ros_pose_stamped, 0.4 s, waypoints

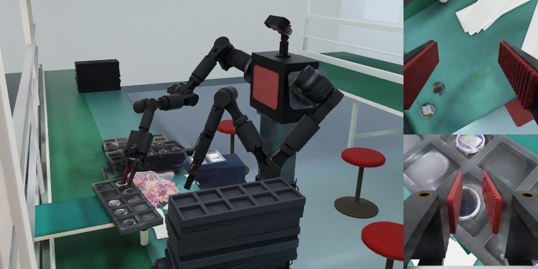R 689 107 200, 45 54 -71, 77 -64 0, 20. L 482 293 245, 29 -17 -94, -50 -86 0, 61. Camera 938 1675 970, -32 -88 -34, -94 34 0
right_pose: {position: {x: 0.6895, y: 0.1068, z: 0.2002}, orientation: {x: -0.837, y: -0.392, z: -0.346, w: 0.160}}
right_gripper: {position: 0.0201}
left_pose: {position: {x: 0.4819, y: 0.2929, z: 0.2447}, orientation: {x: 0.951, y: -0.257, z: 0.165, w: 0.047}}
left_gripper: {position: 0.0609}

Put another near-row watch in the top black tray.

right_pose: {position: {x: 0.6866, y: 0.1089, z: 0.1929}, orientation: {x: -0.837, y: -0.392, z: -0.346, w: 0.161}}
right_gripper: {position: 0.0240}
left_pose: {position: {x: 0.4820, y: 0.2927, z: 0.2448}, orientation: {x: 0.951, y: -0.256, z: 0.165, w: 0.046}}
left_gripper: {position: 0.0618}
